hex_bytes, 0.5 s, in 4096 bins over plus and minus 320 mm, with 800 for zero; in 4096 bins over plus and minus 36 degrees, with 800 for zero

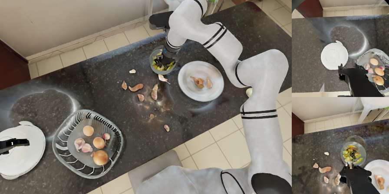R 75 554 370, -8 98 20, 96 2 28, 15. L -438 502 11, -7 100 5, 92 4 40, 61. Camera 645, 0 93 36, 100 0 0

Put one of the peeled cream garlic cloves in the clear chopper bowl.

82183F8DE8058128078DC800800800800800800000
